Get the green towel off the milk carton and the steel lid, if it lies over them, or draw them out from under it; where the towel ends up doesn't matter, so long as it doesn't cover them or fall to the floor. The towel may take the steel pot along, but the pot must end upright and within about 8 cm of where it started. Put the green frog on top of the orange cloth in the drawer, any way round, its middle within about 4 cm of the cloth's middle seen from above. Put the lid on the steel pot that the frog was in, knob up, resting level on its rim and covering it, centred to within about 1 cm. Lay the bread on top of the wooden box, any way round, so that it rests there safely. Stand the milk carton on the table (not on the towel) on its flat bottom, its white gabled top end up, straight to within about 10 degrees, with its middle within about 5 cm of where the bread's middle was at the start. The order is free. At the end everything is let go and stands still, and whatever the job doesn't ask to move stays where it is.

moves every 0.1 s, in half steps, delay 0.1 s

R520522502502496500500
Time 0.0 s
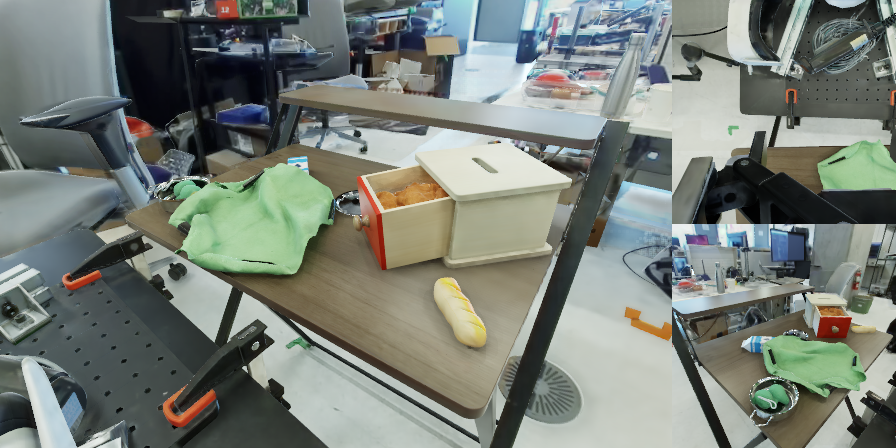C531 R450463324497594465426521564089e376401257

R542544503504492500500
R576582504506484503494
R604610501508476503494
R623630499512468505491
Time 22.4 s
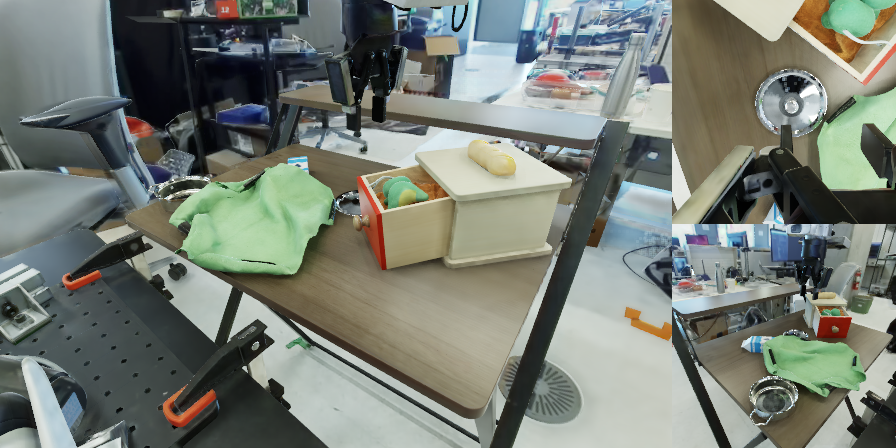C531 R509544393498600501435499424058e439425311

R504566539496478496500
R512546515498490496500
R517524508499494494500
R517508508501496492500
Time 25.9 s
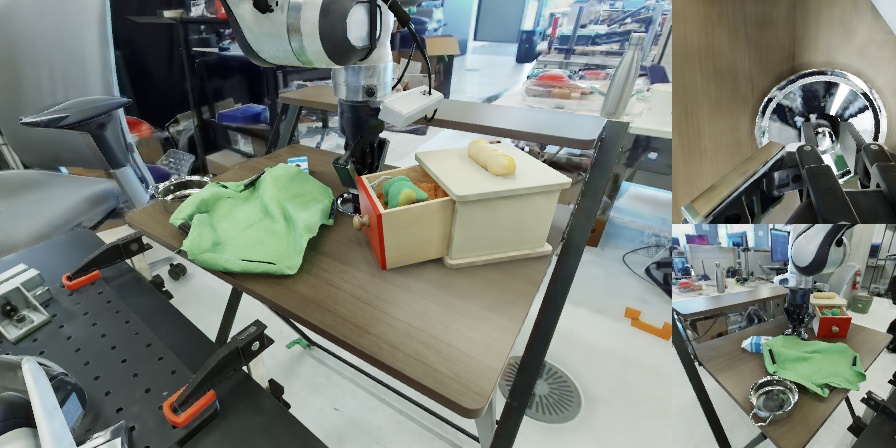C531 R509577398500600500443500418018e448444321

R500510500498500500482
R500510500500500500482
R500510500500500500482
R500508500
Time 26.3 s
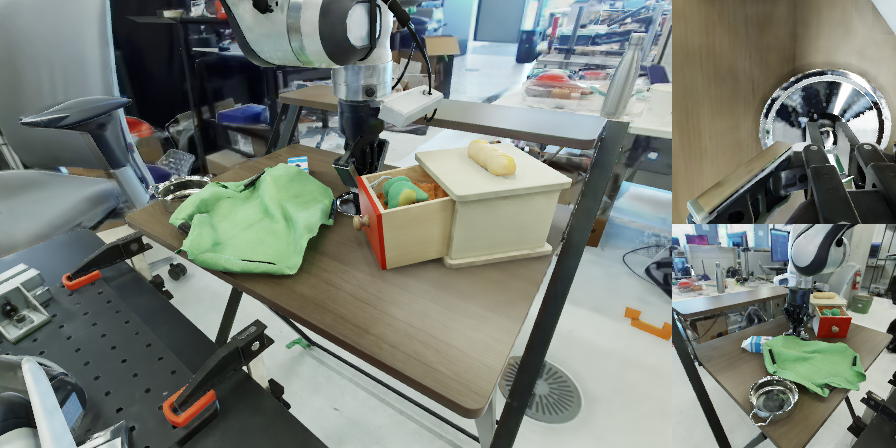C531 R509577398500600500443500418017e447443320

R500508500
R500482496
R503454492
R501402492
R501352492
R467320492498514502490
R433310491498526504490
R378350495497544506490
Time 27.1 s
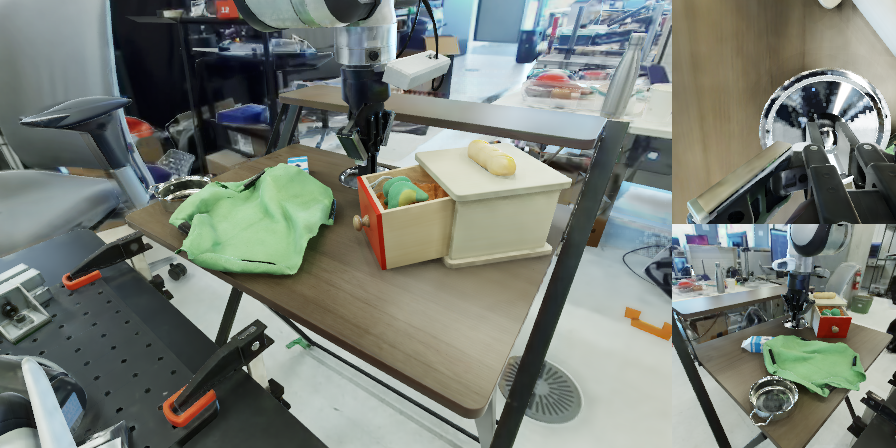C531 R511559400502600500439501421017e443435318

R339394497499558506490
R317446496499570506490
R312480494499576506490
R322498491500582504490
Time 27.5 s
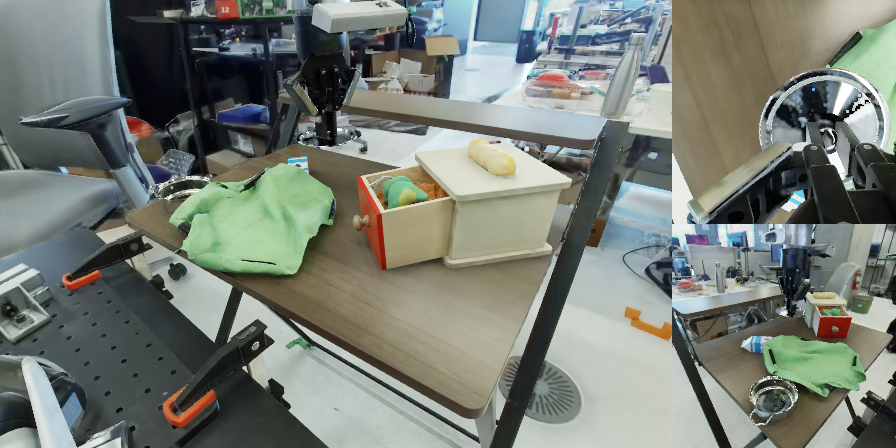C531 R488549404500600499417500444017e433424317

R334504488502584502490
R340506489502584500490
R342504489502586500490
R338506491502584500490
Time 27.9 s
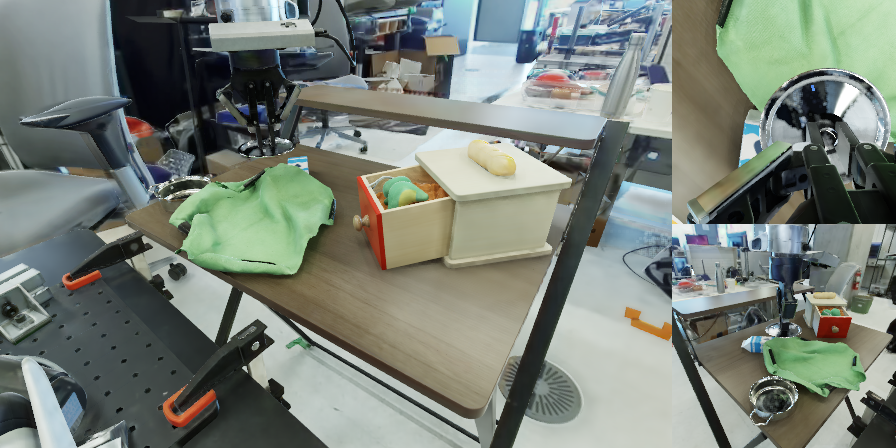C531 R463554406500600499401499483017e423420319

R334508492502582500490
R342514491502572500490
R352520490502564500490
R391526488502546500490
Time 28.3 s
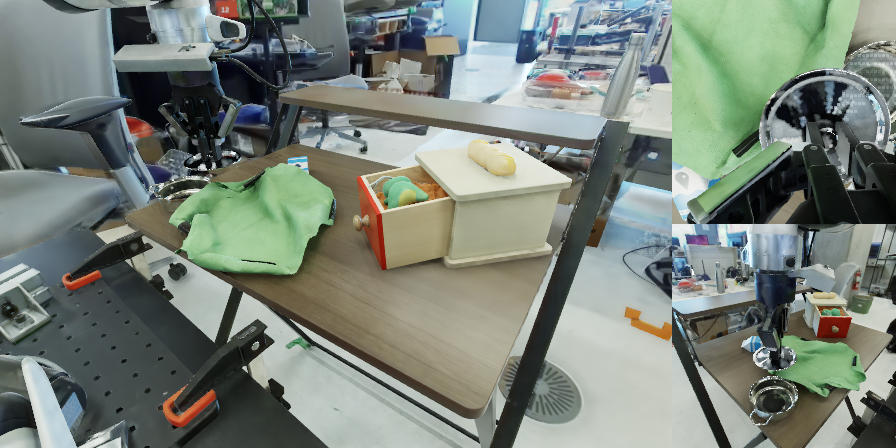C531 R438560407500600499402500521017e414419322

R427532488502530500490
R467532488502516502490
R491534489502510502490
R503528490502506502490
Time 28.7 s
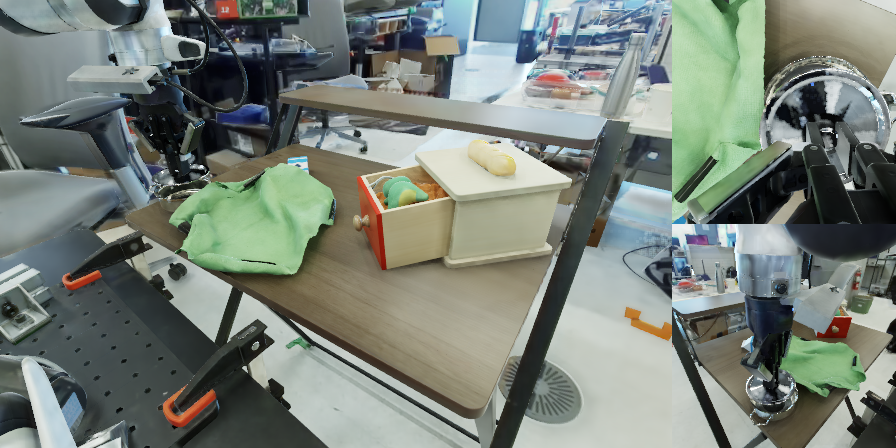C531 R429566406500600499405500531017e410420325

R503520492
R499508494
R496498496
R496492498
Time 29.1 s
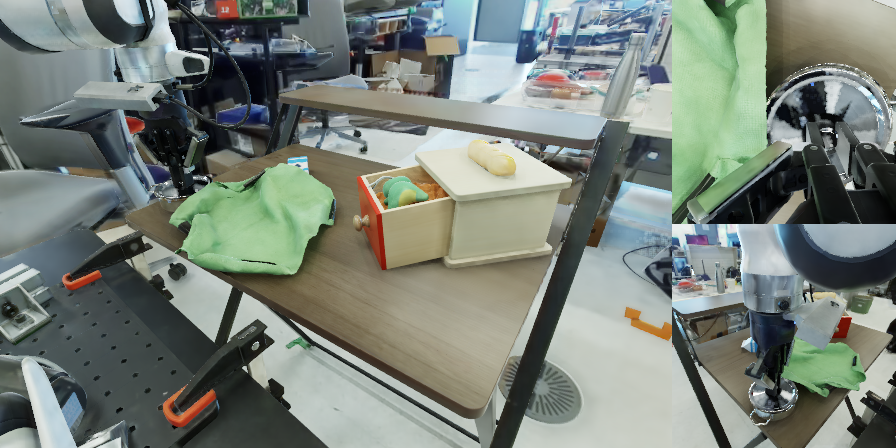C531 R429570406500600499405500532017e411422327

R496488498
R496488498
R496488498
R496488496
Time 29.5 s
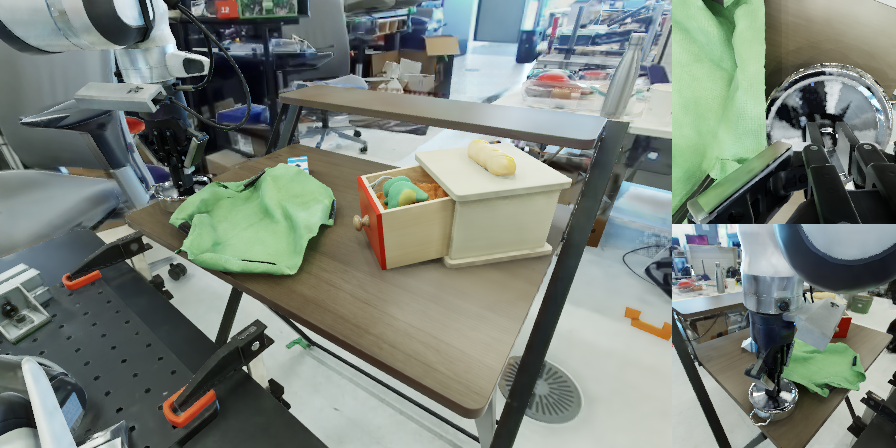C531 R429570406500600500406500533017e411422327

R498488496
R498490496
R497492494
R497496494
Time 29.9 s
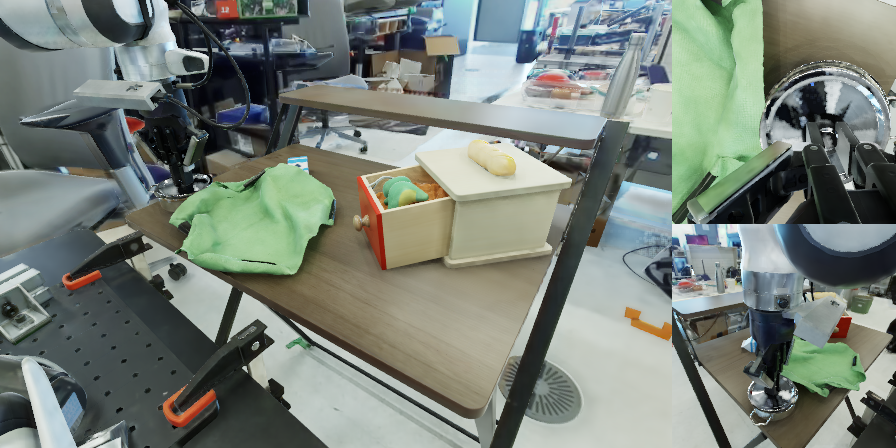C531 R429568406500600500406499534017e410421326

R499498494
hold
hold
hold
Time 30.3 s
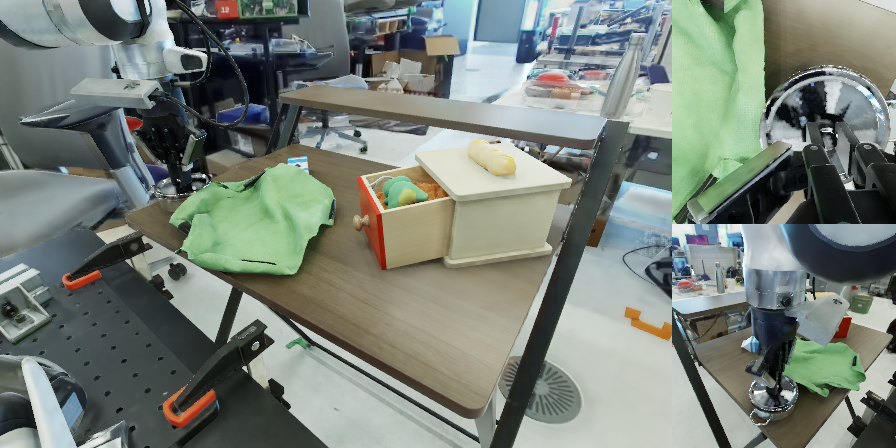C531 R429568405500600500406500534017e410420326

hold
hold
R500510502
R502520504
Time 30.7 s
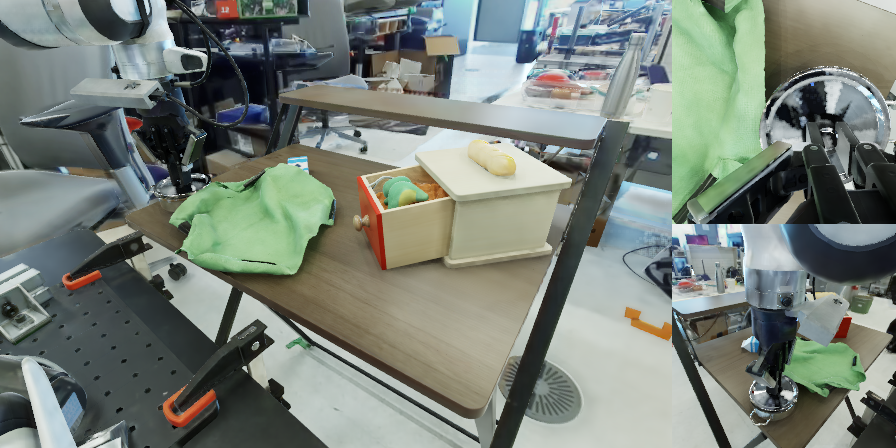C531 R429568405499600500406499533017e410420326

R502520504500500500522
R502518504500500500522
R501518506500500500522
R501516506500500500514
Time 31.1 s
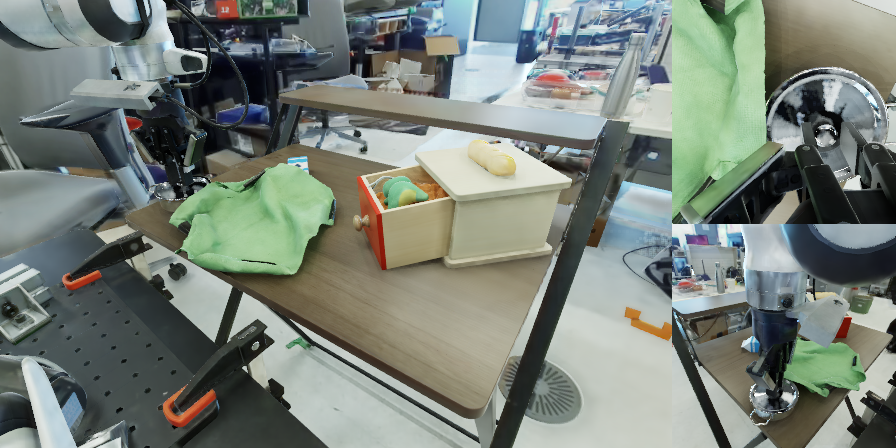C531 R429569405499600500406499533036e410421326

R501516506
R501516506
R501516508
R503512510
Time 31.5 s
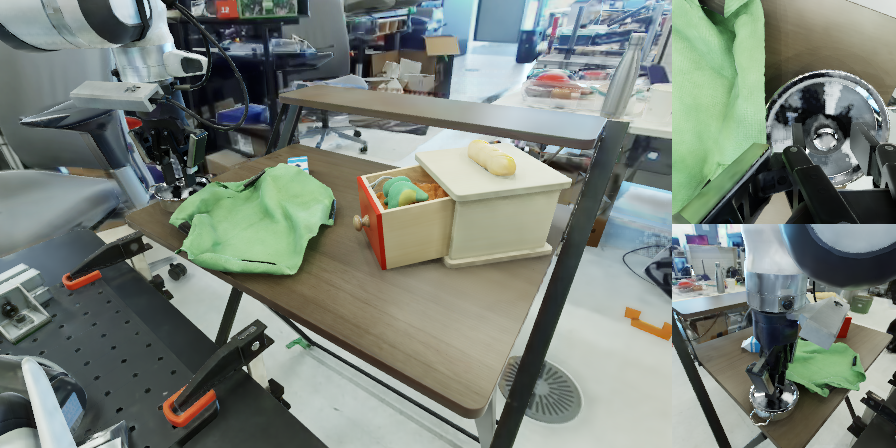C531 R429570404499600499406499533040e410421326

R503506510
R503502510
R501502506
hold
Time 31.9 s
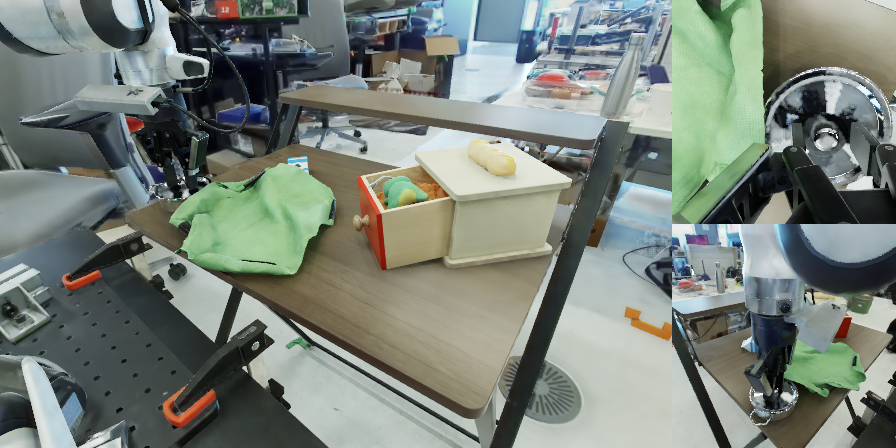C531 R429570406499600500406499533040e411422327

R500500500
hold
R512478499500506500500
R524460501500512500500
R547448513502542498500
R564440519502570498500
